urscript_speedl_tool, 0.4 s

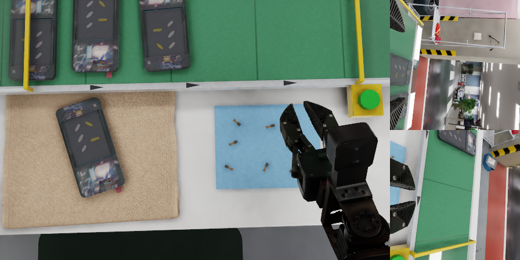R 153 707 116, -13 64 76, 99 1 16, 19. L -566 675 144, -11 4 99, 99 -8 11, 95. Camera 840, -2 99 12, 100 3 0

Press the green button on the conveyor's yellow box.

speedl(in_tool([-0.038, 0.137, 0.007, 0.02, -0.47, -0.04]), a=5) # right
rq_move(247) # right
speedl(in_tool([0.000, 0.000, 0.000, 0.00, 0.00, 0.00]), a=5) # left
rq_move(0) # left
